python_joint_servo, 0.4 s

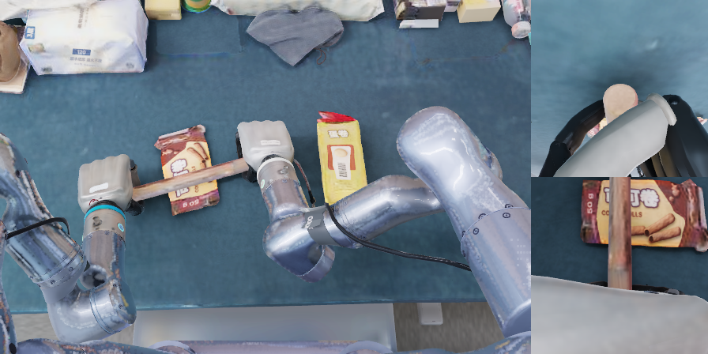R joints 80 -117 16 -82 -2 76 -37, 377 47 20, -15 48 -86, 95 32 1, 21, tips -22 100 107, -46 124 132, -43 84 83, -61 79 77, -73 80 61. L joints -59 -106 14 -103 6 103 15, 317 227 17, 17 -46 -87, 95 32 2, 19, tips 13 98 112, 34 122 139, 29 76 82, 46 81 73, 59 83 56. Camera 0 4 849, 40 1 -92, 2 -100 0
right.servo_j([1.399, -2.038, 0.281, -1.428, -0.028, 1.324, -0.646])
right.gripper.move(0.021)
right.move_thumb(-0.022, 0.100, 0.107)
right.move_index(-0.046, 0.124, 0.132)
right.move_middle(-0.043, 0.084, 0.083)
right.move_ring(-0.061, 0.079, 0.077)
right.move_little(-0.073, 0.080, 0.061)
left.servo_j([-1.030, -1.843, 0.238, -1.806, 0.108, 1.804, 0.256])
left.gripper.move(0.019)
left.move_thumb(0.013, 0.098, 0.112)
left.move_index(0.034, 0.122, 0.139)
left.move_middle(0.029, 0.076, 0.082)
left.move_ring(0.046, 0.081, 0.073)
left.move_little(0.059, 0.083, 0.056)

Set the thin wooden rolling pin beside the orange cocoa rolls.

right.servo_j([1.430, -1.994, 0.319, -1.423, 0.027, 1.278, -0.684])
right.gripper.move(0.000)
right.move_thumb(-0.022, 0.100, 0.108)
right.move_index(-0.046, 0.123, 0.132)
left.servo_j([-1.065, -1.774, 0.210, -1.847, 0.083, 1.752, 0.264])
left.gripper.move(0.000)
left.move_thumb(0.013, 0.098, 0.113)
left.move_index(0.034, 0.121, 0.139)
